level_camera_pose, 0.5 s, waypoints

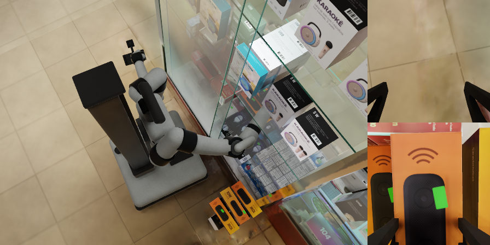R 422 1484 675, -21 92 34, 86 1 51, 55. L -319 1753 1075, -19 82 54, 94 0 33, 89. Base. Camera 1554, 0 94 34, 100 0 0
R606871419479592534586501551055 L420938519481582554594500533089 B500500500

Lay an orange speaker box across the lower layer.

R602864413479592534586501551014 L420938519480582554594501533089
